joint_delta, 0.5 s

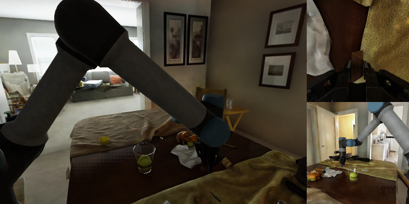R joints -209 -53 93 -130 -90 -21, 641 -199 54, 0 0 -100, -14 -99 0, 20. Camera 126 -455 478, 63 73 -26, 76 -65 -1

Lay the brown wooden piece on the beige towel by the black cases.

R458525495480500525480
